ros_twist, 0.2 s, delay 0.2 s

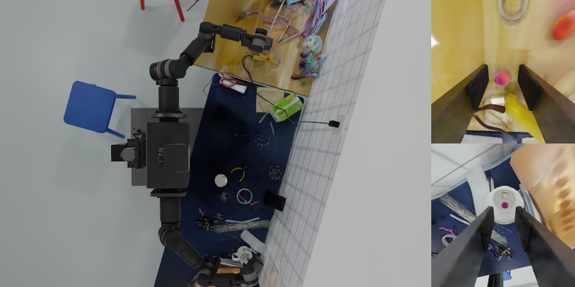R 379 -597 164, 2 0 -100, -64 -77 -1, 26. L 441 575 21, 2 -1 -100, 98 -17 2, 38. Camera 176 91 1990, 2 -3 -100, 100 -1 2

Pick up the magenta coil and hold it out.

right_twist: {linear: {x: 0.000, y: 0.000, z: 0.000}, angular: {x: 0.00, y: 0.00, z: 0.00}}
right_gripper: {position: 0.025}
left_twist: {linear: {x: 0.000, y: 0.000, z: -0.010}, angular: {x: 0.00, y: 0.00, z: 0.00}}
left_gripper: {position: 0.038}
